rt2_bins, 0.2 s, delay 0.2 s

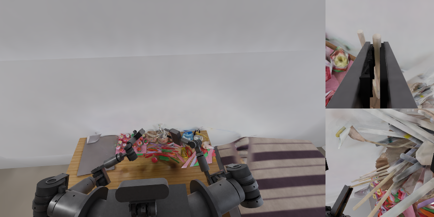R 575 -141 152, 65 66 -37, -25 -27 -93, 90. L 592 110 178, 79 -24 -57, 24 -73 64, 5. Camera -100 -58 1285, 66 -4 -75, -7 -100 0

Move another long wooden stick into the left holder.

0 128 128 128 128 128 128 15 127 126 123 126 128 129 251
